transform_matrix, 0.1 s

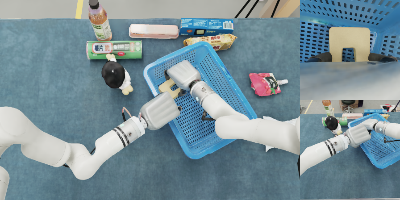R 451 -110 23, -14 21 -97, 80 60 1, 55, tips -12 90 127, -27 140 144, -30 80 95, -44 83 74, -59 83 63. L 334 -72 95, 13 -24 -96, 44 -85 27, 15, tips -3 99 113, 16 119 144, 25 82 91, 38 85 75, 54 87 61. Camera 167 -4 841, 27 -2 -96, 0 -100 2
right matrix: -0.585 0.798 -0.144 0.451 0.771 0.603 0.206 -0.110 0.251 0.010 -0.968 0.023; gripper: 0.055; thumb: -0.012 0.090 0.127; index: -0.027 0.140 0.144; middle: -0.030 0.080 0.095; ring: -0.044 0.083 0.074; little: -0.059 0.083 0.063
left matrix: 0.887 0.442 0.129 0.334 0.461 -0.854 -0.241 -0.072 0.004 0.273 -0.962 0.095; gripper: 0.015; thumb: -0.003 0.099 0.113; index: 0.016 0.119 0.144; middle: 0.025 0.082 0.091; ring: 0.038 0.085 0.075; little: 0.054 0.087 0.061

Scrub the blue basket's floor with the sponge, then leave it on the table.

right matrix: -0.459 0.879 -0.128 0.446 0.845 0.476 0.244 -0.109 0.275 0.004 -0.961 0.021; gripper: 0.007; thumb: -0.013 0.089 0.128
left matrix: 0.888 0.442 0.128 0.334 0.460 -0.855 -0.241 -0.072 0.003 0.273 -0.962 0.095; gripper: 0.000
